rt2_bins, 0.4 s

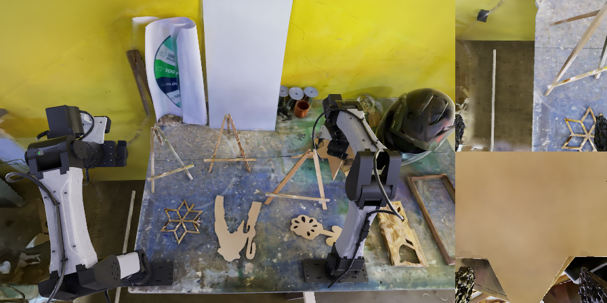R 394 -408 113, -2 -53 -85, 81 -50 29, 78. L 276 358 312, 50 1 -87, 0 -100 -1, 94. Camera -101 25 955, 51 0 -86, -2 -100 -1

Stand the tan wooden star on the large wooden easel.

0 125 125 122 127 131 126 41 128 128 128 128 128 128 0
